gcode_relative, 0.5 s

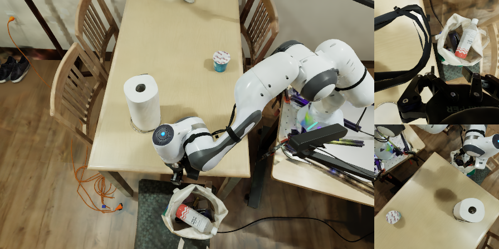R 527 470 124, -18 -1 -98, -3 100 -1, 71. Camera 436 758 1144, 12 -44 -89, -96 -28 1

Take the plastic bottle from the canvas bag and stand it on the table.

G91 G1 X-21.3 Y36.3 Z-41.9 A-0.2 B0.8 C-6.6 S70.4
